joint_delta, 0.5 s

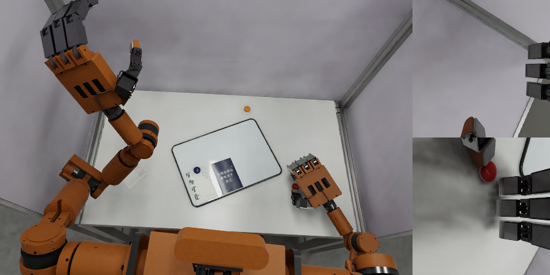R joints 75 -75 -70 -104 -67 -47 74, 387 -336 15, 7 -8 -99, -95 31 -9, 39, tips -133 -53 132, -138 -98 129, -115 -126 128, -94 -152 115. L joints -131 -82 -54 113 -80 63 -98, 521 296 638, 90 -24 -37, 32 93 18, 100, tips -132 47 138, -192 158 118, -169 189 118, -140 213 106. Camera 1 30 1214, 42 2 -91, 10 -99 2

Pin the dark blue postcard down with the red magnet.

R501498499505500498495489t500498498i506506495m511510496r510510496 L500500500500500500500499t500500500i500500500m500500500r501500500
